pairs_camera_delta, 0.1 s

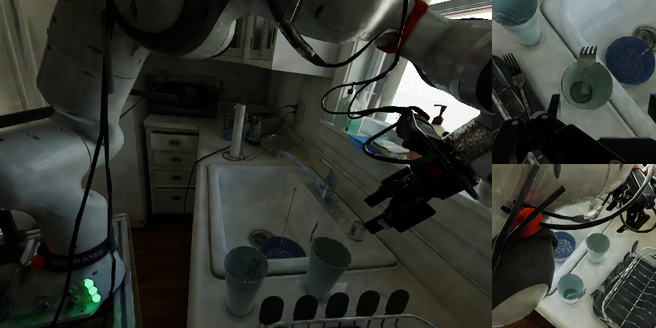R 238 101 431, -55 62 56, 44 -36 82, 87. Camera 490, 12 -90 -42

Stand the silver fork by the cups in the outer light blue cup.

position x=-8 y=+6 z=-1 rotation rx=-1.6 ry=+0.2 rz=+0.6 grip=+1
